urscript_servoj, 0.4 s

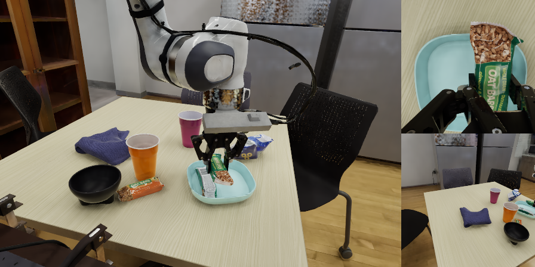R joints -18 34 -5 -123 6 157 -60, 513 -225 88, 1 0 -100, -50 87 -1, 42. Camera -3 -340 435, 86 27 -43, 32 -95 4
servoj([-0.3183, 0.5879, -0.0907, -2.1500, 0.1036, 2.7488, -1.0402])
rq_move(133)

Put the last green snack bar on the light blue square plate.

servoj([-0.3381, 0.7620, -0.0909, -1.8623, 0.1050, 2.6259, -1.0212])
rq_move(251)
